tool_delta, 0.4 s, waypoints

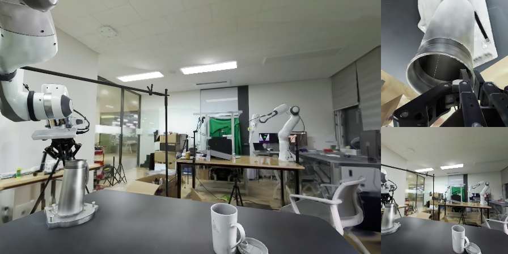R -569 108 718, -5 95 32, -93 8 -37, 8. Camera 353, 0 -8 100, 100 0 0

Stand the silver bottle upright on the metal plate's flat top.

R505500501502499500518
